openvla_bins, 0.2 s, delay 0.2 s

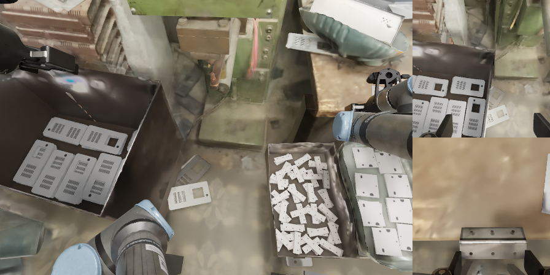R 542 -84 845, 10 11 99, 99 3 -10, 71. L -307 -141 491, 12 -3 99, 99 7 -12, 87. Camera 771, -9 -45 -89

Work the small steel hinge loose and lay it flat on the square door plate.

128 129 128 102 127 130 90 128 128 128 128 128 128 255
